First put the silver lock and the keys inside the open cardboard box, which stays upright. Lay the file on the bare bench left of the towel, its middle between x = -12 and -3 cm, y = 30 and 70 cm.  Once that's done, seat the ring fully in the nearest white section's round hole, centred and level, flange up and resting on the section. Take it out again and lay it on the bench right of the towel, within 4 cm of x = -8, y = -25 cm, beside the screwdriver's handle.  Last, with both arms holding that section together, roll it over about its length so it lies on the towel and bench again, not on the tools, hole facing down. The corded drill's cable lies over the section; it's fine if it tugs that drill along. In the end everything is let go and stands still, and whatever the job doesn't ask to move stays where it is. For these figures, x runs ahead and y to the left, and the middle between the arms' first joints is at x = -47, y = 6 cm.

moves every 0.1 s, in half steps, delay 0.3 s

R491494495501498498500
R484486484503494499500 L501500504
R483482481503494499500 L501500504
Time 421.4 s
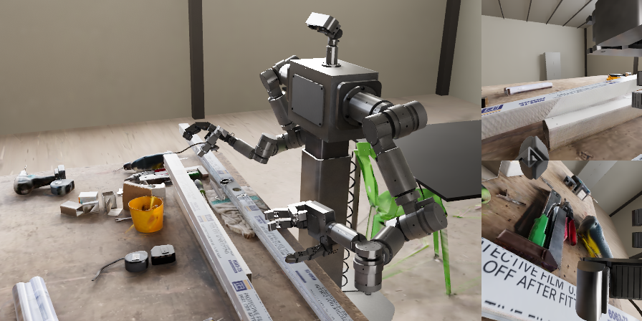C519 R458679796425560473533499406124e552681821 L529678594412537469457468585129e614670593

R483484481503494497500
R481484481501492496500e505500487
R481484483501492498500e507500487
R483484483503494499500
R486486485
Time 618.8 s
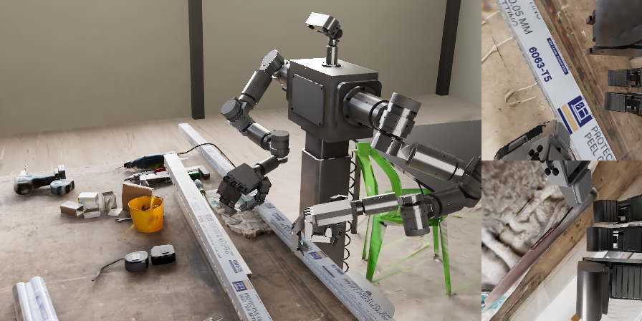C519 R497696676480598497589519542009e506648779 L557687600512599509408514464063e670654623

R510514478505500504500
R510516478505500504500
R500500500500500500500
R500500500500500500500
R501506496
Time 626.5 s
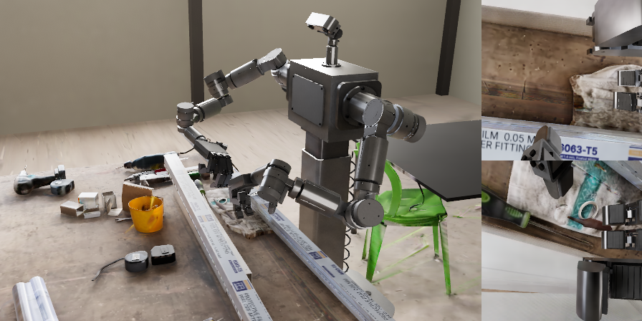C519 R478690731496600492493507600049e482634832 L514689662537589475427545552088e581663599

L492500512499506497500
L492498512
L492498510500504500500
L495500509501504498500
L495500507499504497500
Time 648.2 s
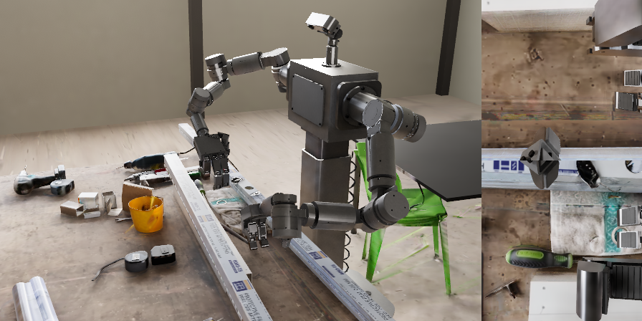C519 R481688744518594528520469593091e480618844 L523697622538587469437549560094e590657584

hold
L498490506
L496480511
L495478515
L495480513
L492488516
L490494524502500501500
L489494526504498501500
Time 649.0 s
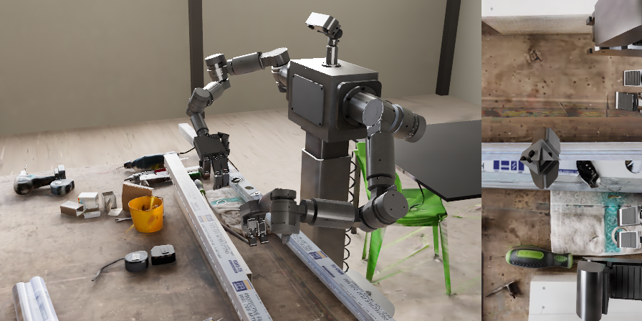C519 R481688744518594528520469593091e480618844 L523694623538587469437549560094e589656584

L487496525
L487496525
L491496520502498501500
L491498520
L490498524502498501500
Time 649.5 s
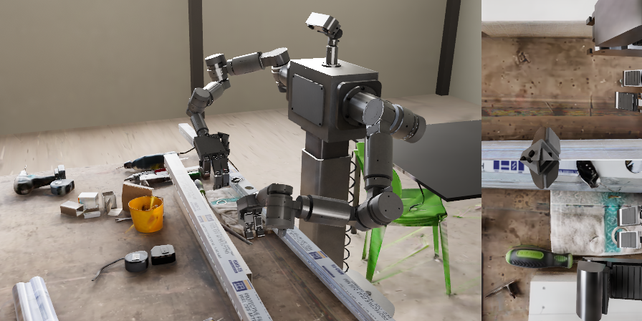C519 R481688744518594528520469593091e480618844 L520692629538588471436548560094e586657586

L489498526
L490500524502498501500
L488500521504498501500
L489498519
L492498516
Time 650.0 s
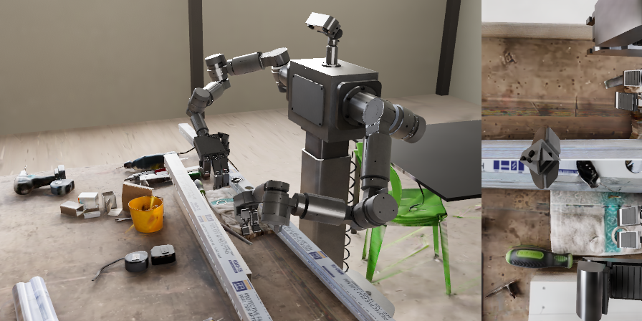C519 R481688744518594528520469593091e480618844 L518692635538588472435547560094e584658589

L493500514499498502500
L493500514
L495500513502498501500
L496498511
L494498511
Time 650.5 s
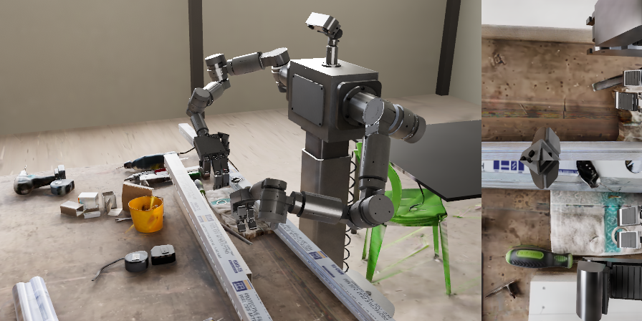C519 R481688744518594528520469593091e480618844 L515691640537589474433545559094e583659591

L494500511
L497500509
L497500508502498501500
L495500507
L495498507
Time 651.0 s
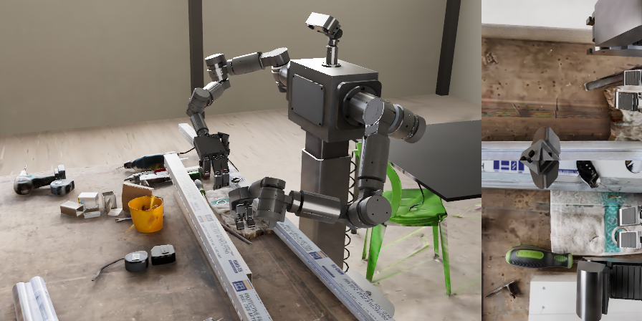C519 R481688744518594528520469593091e480618844 L514691643537589475433545559094e582660593

L498498506
L497500503
L496500505
L498500506
L499500504
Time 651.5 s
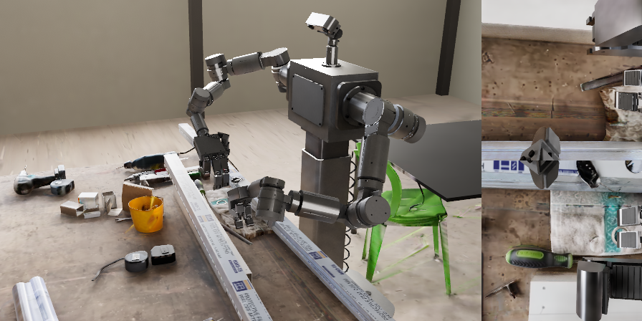C519 R481688744518594528520469593091e480618844 L513691644537590476432544559094e582660594

L499500504
L498500506
L498500506
L497500503502498501500
L497500503
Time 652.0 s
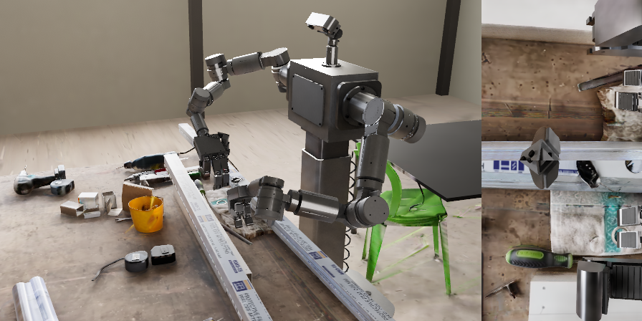C519 R481688744518594528520469593091e480618844 L513691645537590476432544559094e581660594

L499500504
L499500504
hold
hold
hold
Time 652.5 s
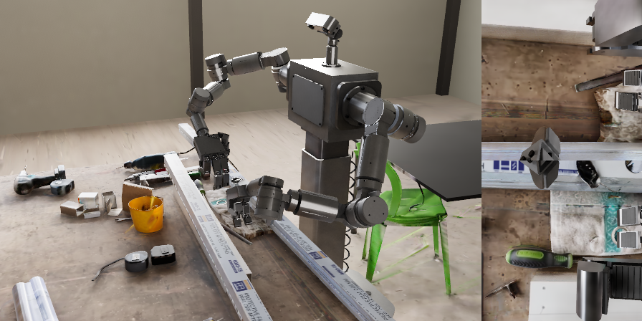C519 R481688744518594528520469593091e480618844 L512691647537590477432543559094e581660595

hold
L498510499
L496522499
L496528499
L498522499
L500512500
L500508500
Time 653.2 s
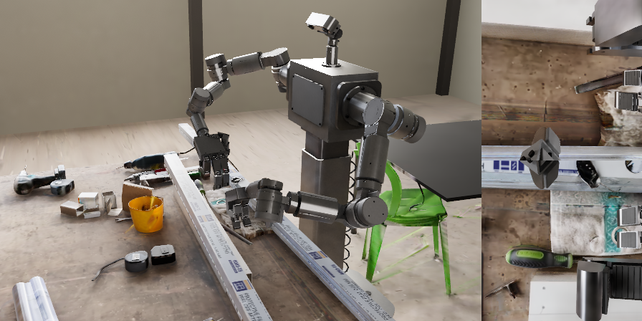C519 R481688744518594528520469593091e480618844 L511694646537590477431543559094e581661596

L500508500
L500508500
L500508500
L500508500
L504504489
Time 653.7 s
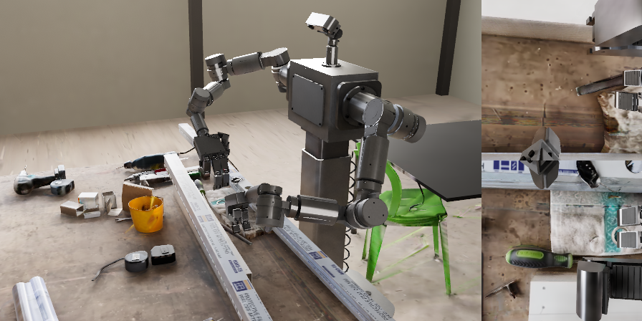C519 R481688744518594528520469593091e480618844 L511697646537590477431543559094e582662596

L507502479
L510502476
L511500474
L509500474
L509502474
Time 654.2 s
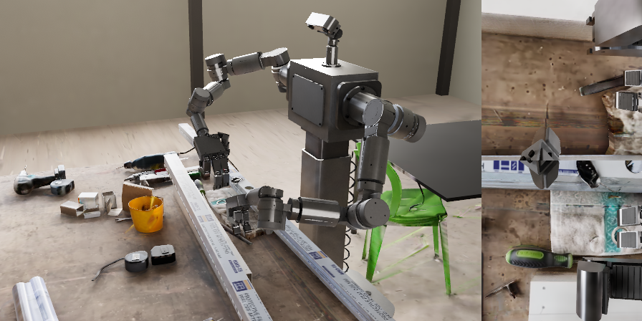C519 R481688744518594528520469593091e480618844 L512698645537590478431543559095e583662596

L511502474
L511500474
L508500482
L507500481
L509500475
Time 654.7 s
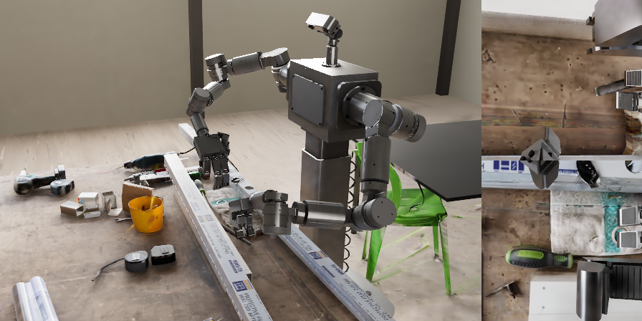C519 R481688744518594528520469593091e480618844 L515698638537590478431543559095e586661592

L508502477
L508502477
L510500476
L509500480
L507500481
